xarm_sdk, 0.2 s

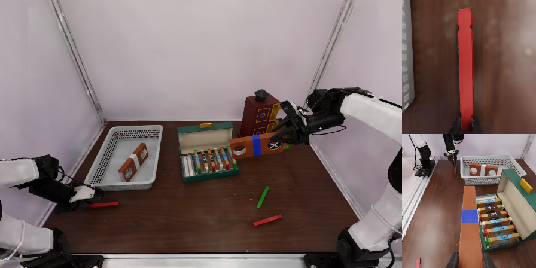R 297 -227 262, 0 91 -41, 100 0 0, 21. L 196 420 22, 19 -31 -93, -98 -7 -18, 12. Camera -176 10 659, 77 0 -63, 0 -100 0
right.set_servo_cartesian([296.6, -226.6, 262.0, 179.6, -65.9, 90.4])
right.set_gripper_position(189)
left.set_servo_cartesian([196.4, 420.4, 22.1, -169.1, -18.8, -89.5])
left.set_gripper_position(107)

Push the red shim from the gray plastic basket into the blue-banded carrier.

right.set_servo_cartesian([296.4, -226.9, 261.9, 179.9, -65.9, 90.2])
right.set_gripper_position(0)
left.set_servo_cartesian([193.6, 419.9, 54.6, -168.8, -17.9, -89.4])
left.set_gripper_position(0)
